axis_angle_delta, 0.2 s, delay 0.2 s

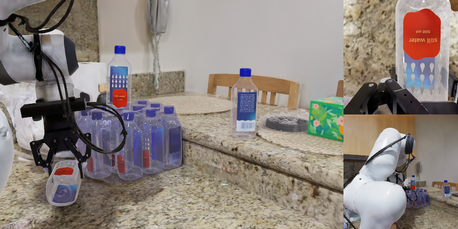R 409 358 50, -9 -27 -96, -75 65 -12, 63. Camera -44 -345 370, 75 63 -21, 64 -77 0

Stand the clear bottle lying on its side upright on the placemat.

position: 0.8 -10.0 11.0; rotation: 0.08 -0.10 0.99 12.5; gripper: 2.4
